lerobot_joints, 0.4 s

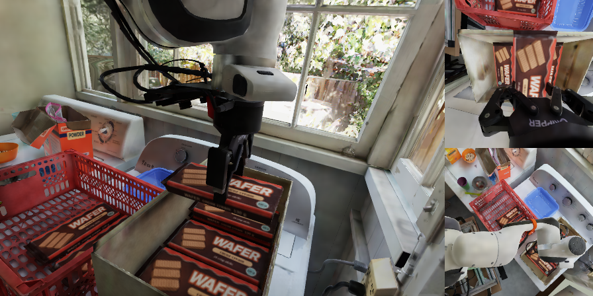R joints -15 -1 -6 -124 -1 125 50, 502 -194 267, 0 -1 -100, 94 33 0, 75. Camera 240 -392 482, 70 60 -38, 68 -73 11
{"j1.pos": -14.6, "j2.pos": -0.8, "j3.pos": -6.3, "j4.pos": -124.2, "j5.pos": -0.8, "j6.pos": 125.1, "j7.pos": 49.6, "grip.pos": 85}

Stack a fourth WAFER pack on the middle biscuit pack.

{"j1.pos": -14.8, "j2.pos": 0.2, "j3.pos": -6.5, "j4.pos": -123.4, "j5.pos": 0.1, "j6.pos": 124.7, "j7.pos": 48.3, "grip.pos": 41}
